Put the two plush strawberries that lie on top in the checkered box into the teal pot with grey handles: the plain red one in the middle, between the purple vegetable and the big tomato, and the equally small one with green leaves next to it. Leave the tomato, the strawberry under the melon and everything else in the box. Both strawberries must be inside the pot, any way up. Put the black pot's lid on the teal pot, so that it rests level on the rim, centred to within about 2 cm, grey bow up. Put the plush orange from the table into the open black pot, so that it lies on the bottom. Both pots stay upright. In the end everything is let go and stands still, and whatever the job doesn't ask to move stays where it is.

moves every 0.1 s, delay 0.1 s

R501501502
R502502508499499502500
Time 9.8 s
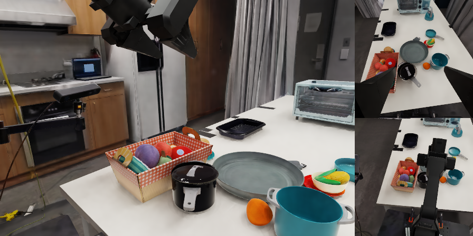C516 R499500352558564549565499424087

R504505516497498505500
R506508524496497507500
R506512531495496508500
R506517538493495510500
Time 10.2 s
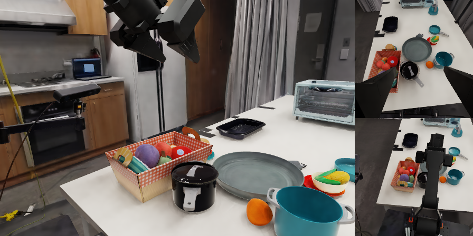C516 R501503359552571548568500426086

R505522544492494511500
R503528548491494511500
R500534550490494511500
R496540551490494512500
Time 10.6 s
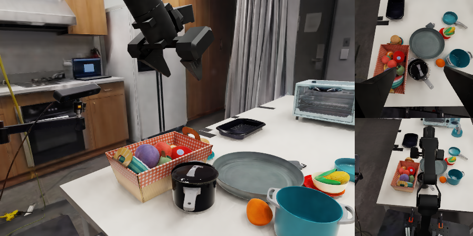C516 R503513377537583542573502432086

R492545549489494511500
R488548547489494511500
R485549542488494510500
R481549537489494509500
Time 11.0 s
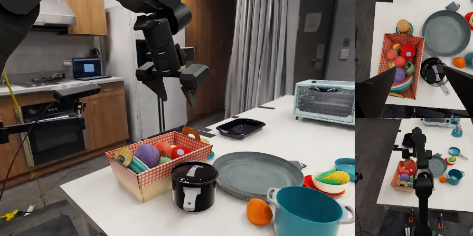C516 R500529394522592532577503437086

R480546531490495507500
R481542526491496506500
R483535519493497505500
R487526513495498503500
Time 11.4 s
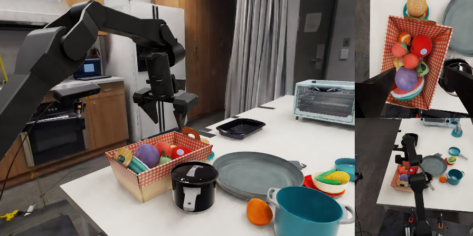C516 R491550407509598517581503442086

R492516507497498501500
R498505503
hold
hold
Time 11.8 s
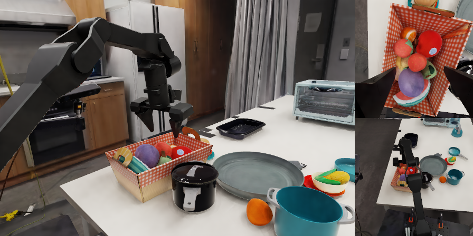C516 R488556410507599514582502443086

hold
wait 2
R497504500499500501495
R494508499498500501495
R495512499498500501490
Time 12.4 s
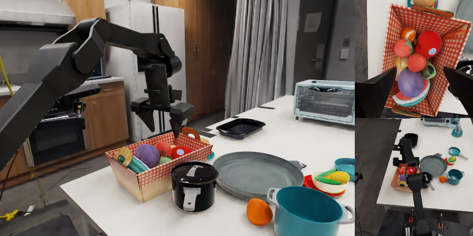C516 R488556410507599514582502443084

R497513500498500501490
R499513501498500502490
R500513501
R500513501498501501500
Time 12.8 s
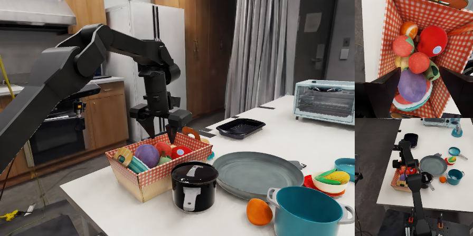C516 R487562409505599510583501444068

R500513501498500501500
R501513501
R500513501499500501500
R500512501
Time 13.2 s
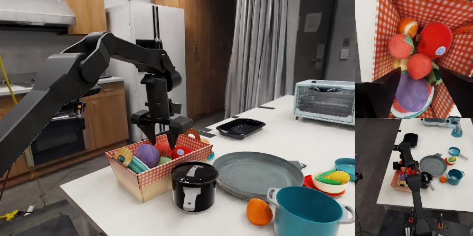C516 R487567410504600508582501443067

R500510501
R500507501
R499506501
R500503500499500500495
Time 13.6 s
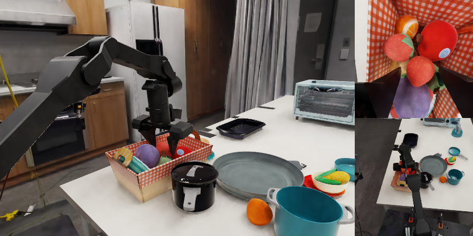C516 R487570410504600507582501443067

R500501500500500500495
R500500500500500500490
R499500500500500500490
R500499500500500500490
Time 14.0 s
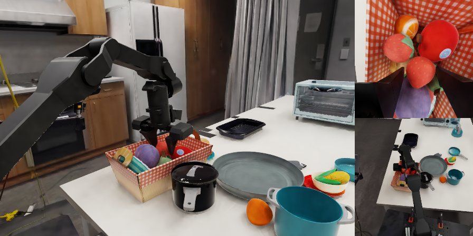C516 R487571410504600507582501443053

R500500499500500501490
R500497500500500500495
R500495500500500500490
R500491500500500500490
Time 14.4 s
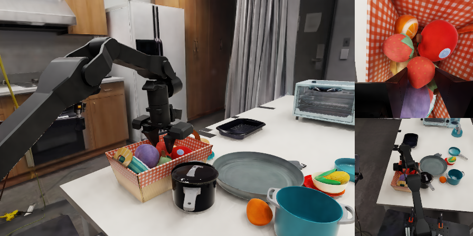C516 R487570410504600507582501443040

R500488500501500500490
R501486499501500499490
R501486499502500499495
R502486499502500499495
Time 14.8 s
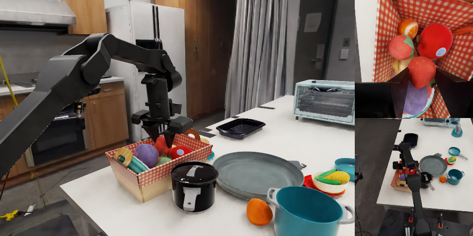C516 R487566410504600508582501443037

R502486498502500499495
R503486498502500499505
R503486497
R503487497501500499500
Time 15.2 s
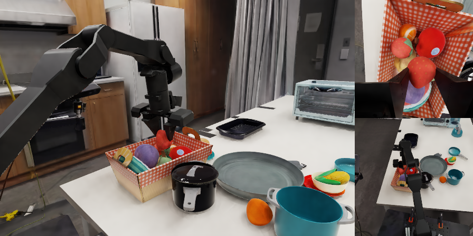C516 R488561410506599511582502443037

R504487497502500499500
R505487496
R507488495502500500500
R505493496
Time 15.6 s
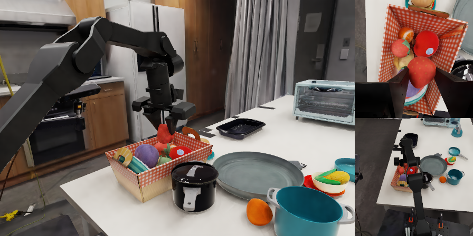C516 R490555408507599513582502443037

R501498499
hold
hold
hold
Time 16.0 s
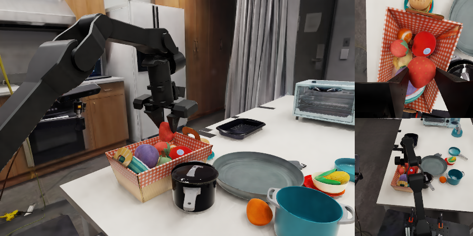C516 R491554408507599514582502443037

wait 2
R510500497500502499500
R536503487502507498500
R570505471503513496500
R598508451504519495500
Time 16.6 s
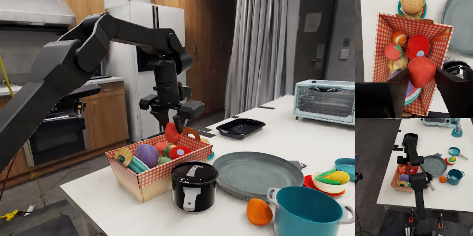C516 R500554405509598516579503438037

R610509432505523494500
R611509416505524493500
R602508406504523492500
R584507406502521492500
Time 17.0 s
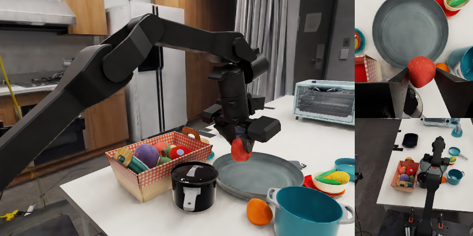C516 R543558376523596517556501417037

R561504420501517493500
R535503448501510496500
R513502480501503499500
R501501497
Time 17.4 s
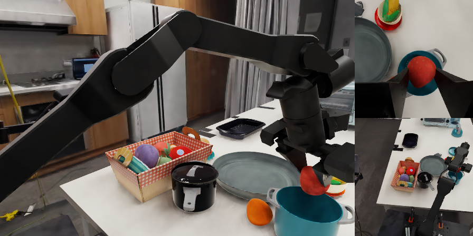C516 R565560349534593513538499407037

R499500502
hold
hold
hold
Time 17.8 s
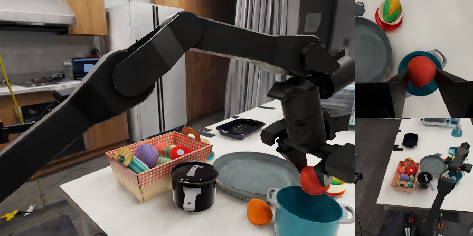C516 R565560349533593514538500408037

hold
R497505498
R494509496499501501500
R495513497
R498514498
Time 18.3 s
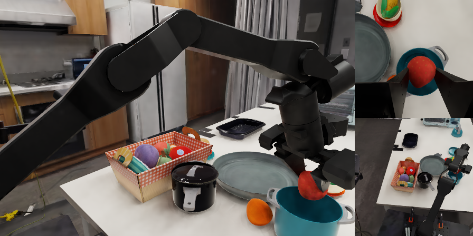C516 R564562349532594513538500408037

R501514499499500501500
R502513499
R502513501500500502500
R502514501
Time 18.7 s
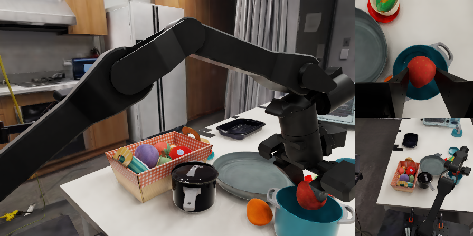C516 R564568348531594512538499408037

R503514501500500502500
R503514501
R504514501
R503514502499500501500
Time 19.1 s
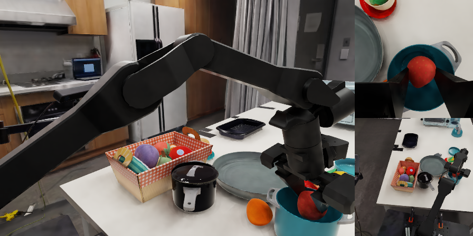C516 R565573348529595512538500407037

R504513502
R504513502
R503511502
R503510502
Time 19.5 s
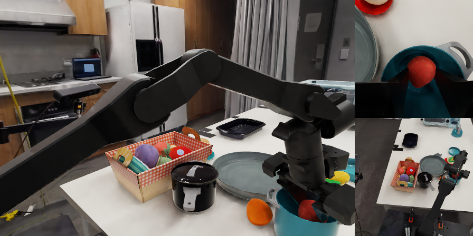C516 R566579349528595511538500408037

R503506501
R502503501
R501502500500500500515
R501500500500500500515
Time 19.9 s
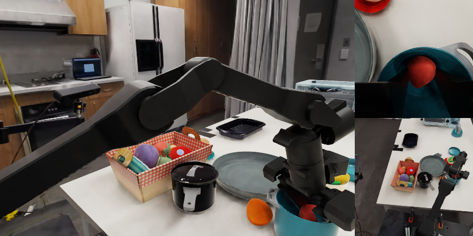C516 R567581349528595512538500408040

R500499500500500500508
hold
R499497500
R499495499
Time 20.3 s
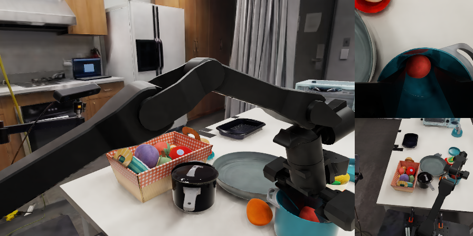C516 R567581349528595512538500408051

R497490499
R496488499
R496487499
R496486499
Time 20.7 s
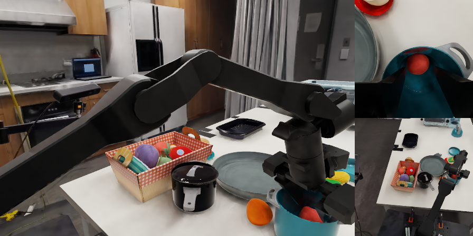C516 R566578349528595512538500408051

R496487499
R497486499
R497487500500496500500
R497486500500492500500
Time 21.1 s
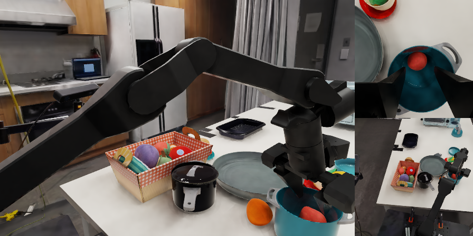C516 R565573349528595512538500408051

R498485500500490499510
R498485500500490499510
R497486500500490499511
R498486500501490498505
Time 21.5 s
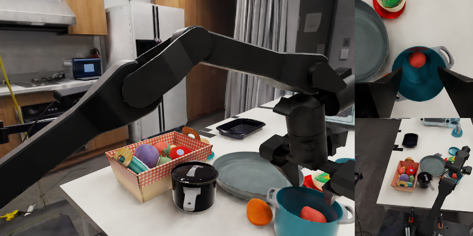C516 R564566348528595515550500413063

R499491500501494499500
R500497500
hold
hold
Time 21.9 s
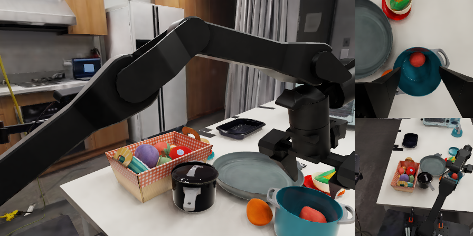C516 R564563348528594518556500417068

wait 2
R496500508500497500500
R484499529498490500500
R467498557497480500500
R449496581497471500500
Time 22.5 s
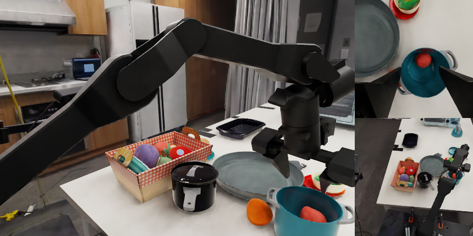C516 R562563352526595519560499420068

R430495593496465500500
R415494595496461500500
R403494590495458499500
R398494579496459499500
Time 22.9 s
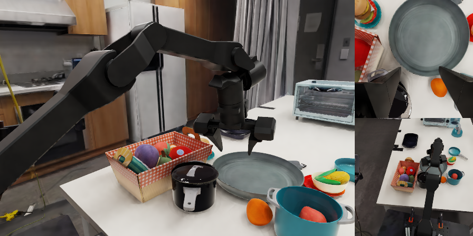C516 R530561391514596525593496462068

R400494564497462499500
R410494549497468499500
R429496531498475499500
R457498517499485499500
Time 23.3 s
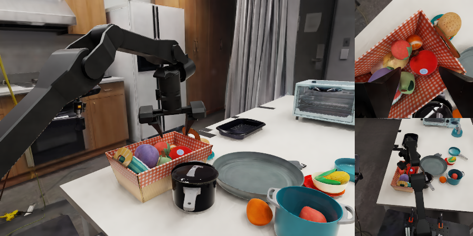C516 R495559414503597525600495508068

R484499506499494499500
hold
hold
hold
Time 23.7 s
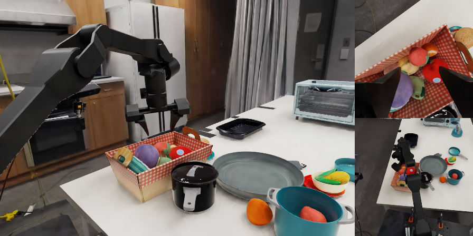C516 R484558418501597524598494521068

hold
hold
R501505502
R501511503
R500513504
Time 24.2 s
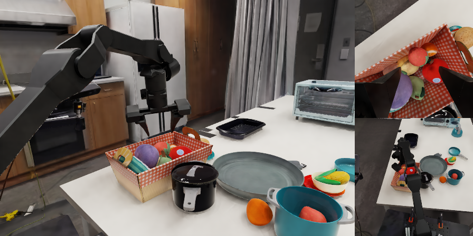C516 R484560418501597524598494521068

R500514504
R500513504
R500514504
R499513504
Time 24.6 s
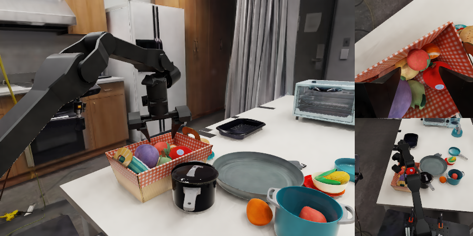C516 R484565420501597524598494521068

R499513504
R500514504
R501514504
R500511504
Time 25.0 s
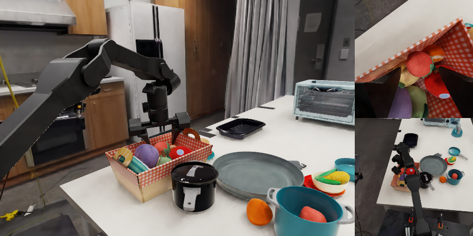C516 R484570421501597524598494521068

R500509503
R499506502
R500504502
R500501501500500500495
